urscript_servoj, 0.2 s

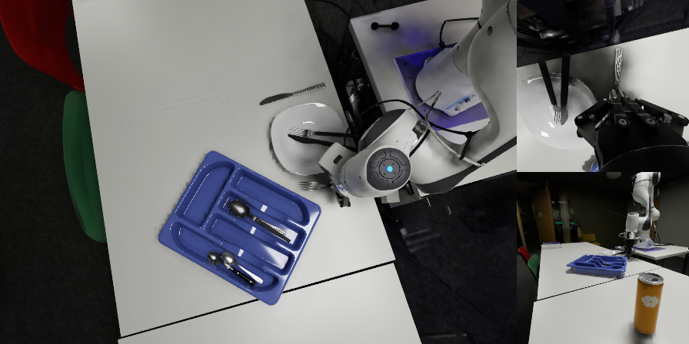R joints 32 20 -4 -146 -7 162 46, 377 188 21, -4 -10 -99, 19 98 -11, 7. Camera 626 272 817, -7 -21 -97, -96 26 1
servoj([0.5620, 0.3441, -0.0774, -2.5545, -0.1231, 2.8220, 0.8096])
rq_move(235)

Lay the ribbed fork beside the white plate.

servoj([0.5773, 0.3568, -0.0968, -2.5398, -0.1453, 2.8337, 0.8227])
rq_move(254)
